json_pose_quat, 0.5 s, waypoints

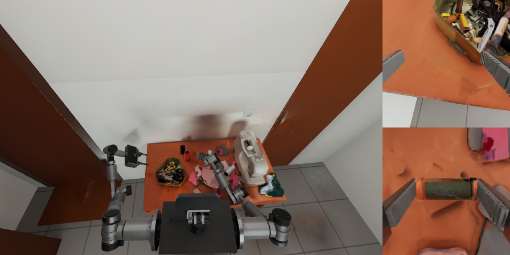R 591 -148 70, 61 -20 -76, -30 -95 0, 57. L 509 364 152, 17 -66 -73, -97 -25 0, 79. Camera -113 31 1274, 65 -2 -76, -1 -100 1
{"right": {"position": [0.591, -0.148, 0.070], "rotation": [0.054, 0.928, -0.144, 0.339], "gripper": 0.057}, "left": {"position": [0.509, 0.364, 0.152], "rotation": [0.225, 0.737, -0.568, 0.289], "gripper": 0.079}}

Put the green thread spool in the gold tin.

{"right": {"position": [0.527, 0.014, 0.088], "rotation": [-0.021, 0.939, 0.047, 0.340], "gripper": 0.043}, "left": {"gripper": 0.080}}
